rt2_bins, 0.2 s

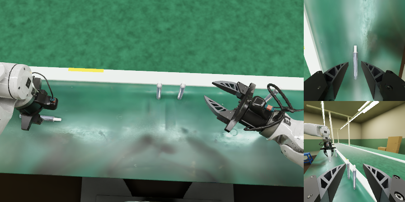R 371 -115 172, 50 87 -3, 87 -50 -1, 45. L 324 378 61, 0 4 -100, -100 6 0, 44. Camera 95 34 889, 32 1 -95, 4 -100 0

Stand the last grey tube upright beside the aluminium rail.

0 128 128 128 128 128 128 125 128 128 108 126 127 130 162
